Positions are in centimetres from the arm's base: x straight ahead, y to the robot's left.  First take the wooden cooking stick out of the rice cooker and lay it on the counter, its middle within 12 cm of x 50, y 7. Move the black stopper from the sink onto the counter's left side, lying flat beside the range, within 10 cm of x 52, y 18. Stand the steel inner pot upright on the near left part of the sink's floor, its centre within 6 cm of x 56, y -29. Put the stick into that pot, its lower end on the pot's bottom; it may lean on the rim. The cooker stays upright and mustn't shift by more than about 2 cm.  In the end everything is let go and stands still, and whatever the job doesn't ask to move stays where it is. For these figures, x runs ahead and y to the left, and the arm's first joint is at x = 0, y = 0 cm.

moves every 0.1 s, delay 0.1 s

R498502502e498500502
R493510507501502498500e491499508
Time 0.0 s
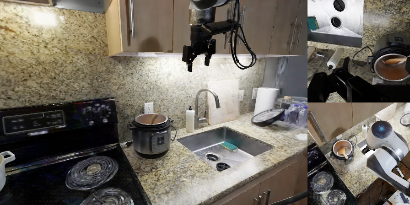C514 R552510414510594533413525457089e603448287

R486521514502503496500e482498517
R477536524503505495500e472498528
R469551532503506494500e465498541
R462565536502507495500e463500554
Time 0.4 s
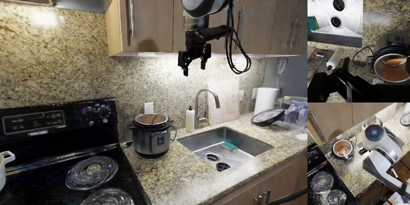C514 R546518417514593535413528460089e598448293

R455574536501507498500e466503564
R449577534500507503500e473507572
R443573530498506509500e483511575
R439564525497506513500e493514575
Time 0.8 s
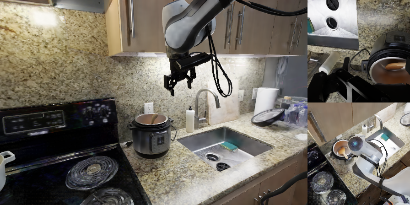C514 R534539423517593534411529465089e590448306

R437551520497506516500e501516571
R437537516497506519500e509517564
R439522514498507521500e517516557
R449510513498506520500e520515548
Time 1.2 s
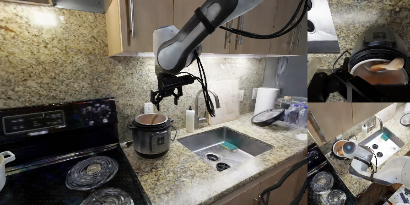C514 R518556426506595530406515468089e588451322

R464501512498505515500e517512535
R479497510499503509500e512508523
R488495508500502505500
R493494507
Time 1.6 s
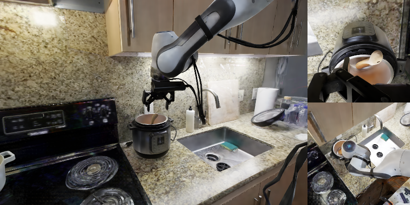C514 R508558427493596527404501472089e592454332

R496494506
R497495506
R498495505
R499497505
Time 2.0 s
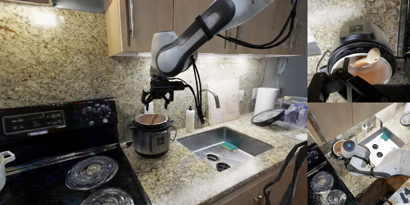C514 R506558428492596528404500473089e593455333

R500498503
hold
hold
hold
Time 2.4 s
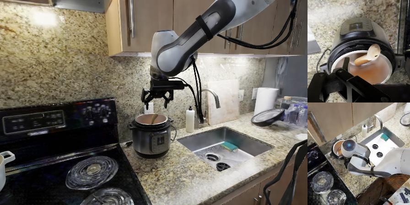C514 R506557429492596528404500473089e593455333

hold
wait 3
R499508504500500499485
R498515509500500499485
R497516509500500500488
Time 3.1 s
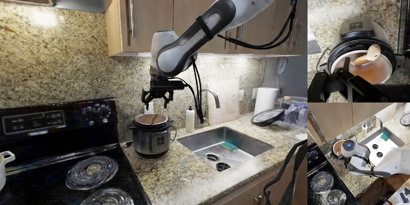C514 R506557429492595529404500473082e593455334

R495519510499500500480
R494519511499500501483
R493518511499500501482
R493516510499500501489
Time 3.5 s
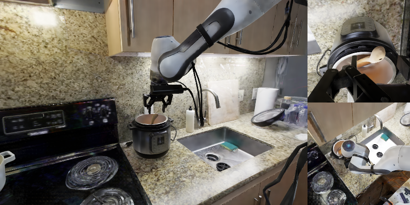C514 R506562431493596529404501473063e594458339

R493513509
R493511507500499500493
R494510506501499500493
R494510506501500500494
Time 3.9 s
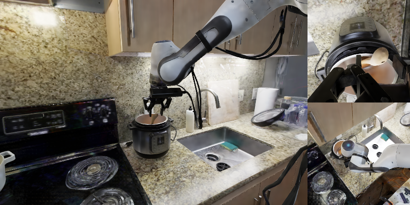C514 R506566433492596528404500473052e594460343

R495509505
R495508505
R496507504
R496505504501499501460
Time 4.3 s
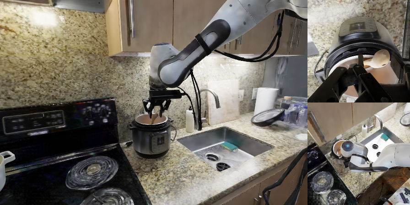C514 R505568434493596528404501474049e594461345

R496503503501499501460
R496502503501499501460
R496502503501499500464
R497502503501499500474
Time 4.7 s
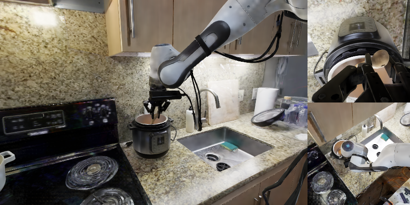C514 R505568434493596528404500473025e594462345

R497502502500500500478
R498502501500500500478
R499502501500500501478
R500502501
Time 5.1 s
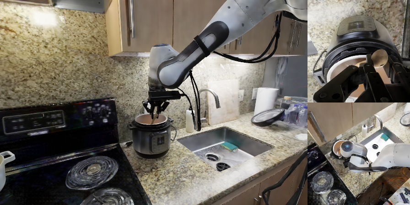C514 R504569435493596528404501473022e593462345

R500502501
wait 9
R501502501
R503492493
R505483484501500501490
R512467469503499501490
R520453454505498501490
R530450450506495499490
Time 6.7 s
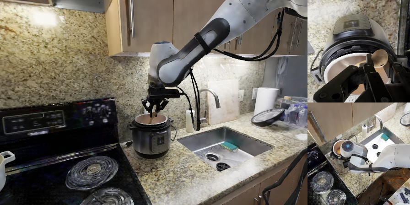C514 R502562431486595528404494473022e592458338

R539461456508495495490
R548469459511494493490
R545481468510496492490
R555476469513491494490
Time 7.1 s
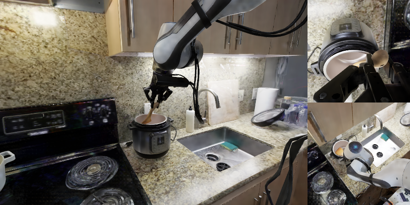C514 R507550420482594530406493466022e587450312

R560469469514486497490
R562474473513481500490
R559481477512478502490
R549499486509476503490
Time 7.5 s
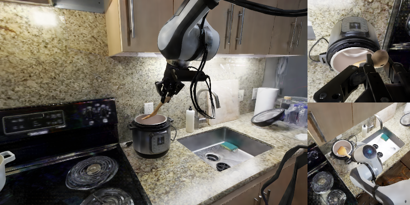C514 R518542414477590536412497452022e584449293

R539515493506475503490
R531525499504474504490
R526530504503473504490
R522531507502472504490
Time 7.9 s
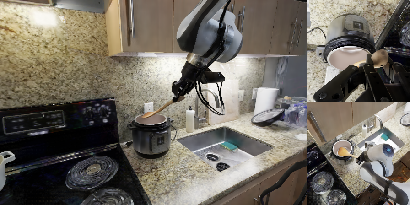C514 R529542413464587535427497432022e592448288

R519531508501472504490
R517530506500472505490
R513526507499471506490
R511522509499471507490
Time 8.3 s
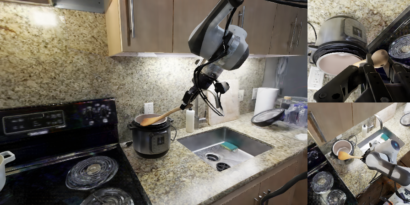C514 R537552415455585525448497415022e595447298

R510520511499471508490
R510522512499471508490
R511524512498471509490
R513531513497472509490
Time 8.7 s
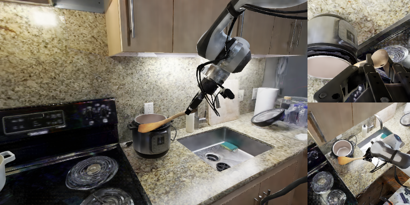C514 R542558417446584510474495404022e596448309

R514536514497473510490
R510528512497480508490
R508532510497483508490
R507534508497484508490
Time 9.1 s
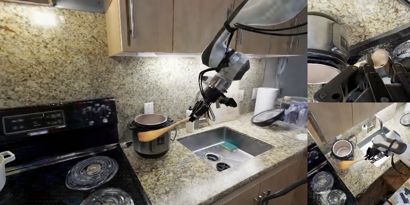C514 R547568421440580495497492400022e596451325

R508538506496483509490
R507528505497487508490
R507531506496489508490
R506533505496490509490
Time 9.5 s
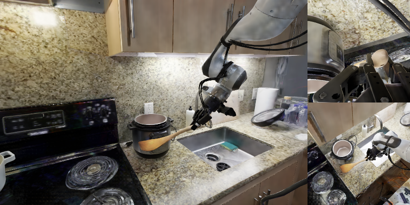C514 R549580422438577486509489401022e596457338

R505537504496490509490
R503528504497492508490
R503530504497493509490
R502531504496493510490
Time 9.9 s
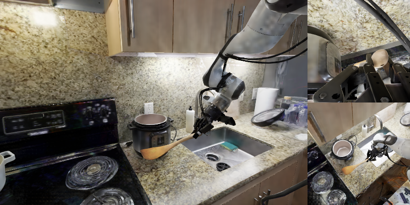C514 R552592423436574479517487402022e597464348

R502535504496493511490
R501527504497494510490
R500530504497494510490
R500531504496493510490
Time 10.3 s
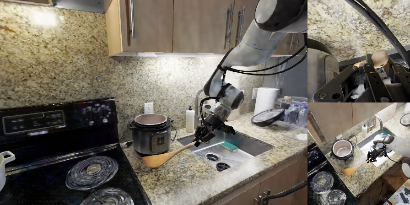C514 R554603424434571474522485404022e599472358

R500534505496493511490
R499525505497494510490
R499526506497495511490
R498523505497495511490
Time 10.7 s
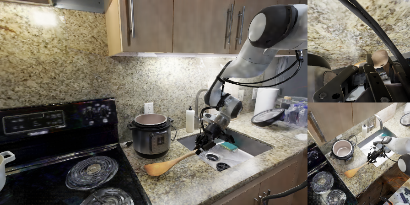C514 R556615424433568468527482405022e601481366

R497520505497495511490
R497517505498496510490
R496513505498497509490
R496509505499498508490
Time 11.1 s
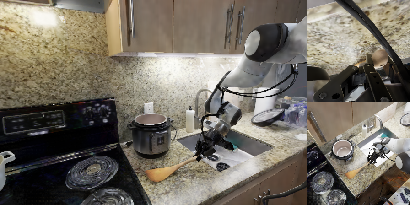C514 R557624425432564464531481407022e603490371

R496506504500498507490
R495504503500499506490
R495502503500499506490
R495502503500499506490
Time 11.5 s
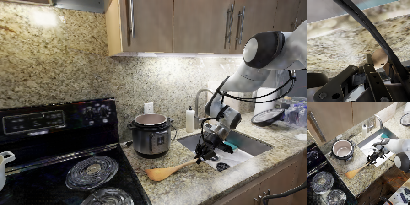C514 R557628425431563463532481407022e604495374

R495502503500499506490
R496501502500499506490
R496500502500499506490
R496497502501499506527
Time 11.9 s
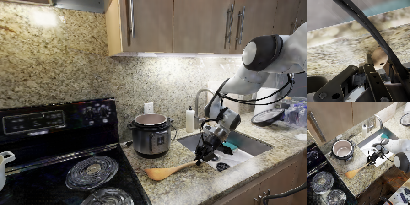C514 R557631425431562463532480407022e604497374

R496495502501500506527
R495494502501500505527
R496495502501500505518
R495495502501500505509
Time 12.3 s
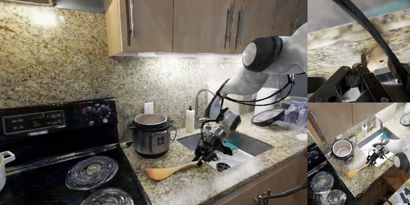C514 R557631425431562462533481408044e604498375

R496496502501500504500
R498496502500500503500
R499497501
R499497500
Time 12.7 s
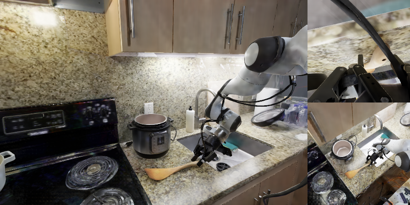C514 R556630426429560463533482407049e606499375

R499497499
R499498498
R499498498
R500499498
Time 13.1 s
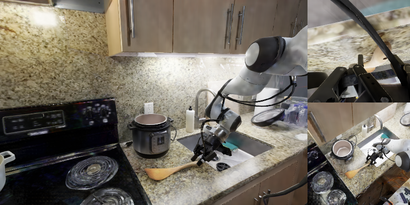C514 R556630426428559463534483407049e607499375

hold
hold
hold
R507489503
R514478507
